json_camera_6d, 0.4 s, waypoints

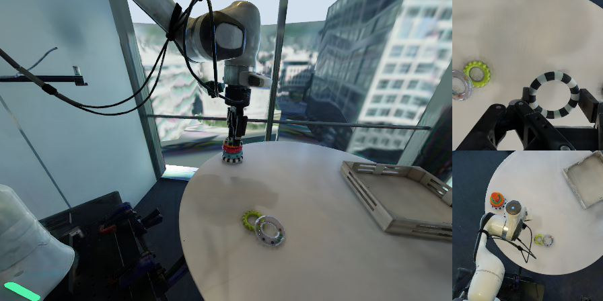R 25 -34 546, -7 90 42, -22 -42 88, 60. Camera 424, -1 -88 -47
{"arm": {"position": [0.025, -0.034, 0.546], "rotation": [-0.973, 0.034, -0.227, -0.220, -0.424, 0.878], "gripper": 0.060}}

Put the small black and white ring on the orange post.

{"arm": {"position": [0.034, -0.143, 0.682], "rotation": [-0.993, -0.118, 0.006, 0.047, -0.342, 0.938], "gripper": 0.021}}
